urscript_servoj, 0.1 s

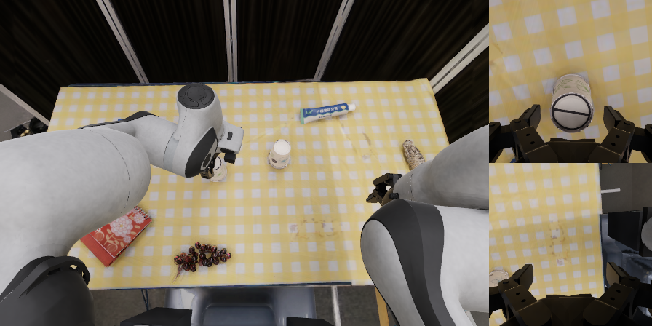R joints -1 -40 -1 -153 0 112 44, 325 -257 309, -4 1 -100, -100 0 4, 85. L joints -9 18 -7 -129 3 147 35, 518 103 94, -1 0 -100, -99 14 1, 75. Camera 220 -5 853, 37 2 -93, 7 -100 0
servoj([-0.0148, -0.6917, -0.0157, -2.6780, -0.0026, 1.9481, 0.7685]) # right
rq_move(0) # right
servoj([-0.1605, 0.3081, -0.1135, -2.2599, 0.0552, 2.5607, 0.6166]) # left
rq_move(31) # left

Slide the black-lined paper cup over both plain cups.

servoj([-0.1622, 0.3212, -0.1107, -2.2596, 0.0597, 2.5732, 0.6137]) # left
rq_move(88) # left
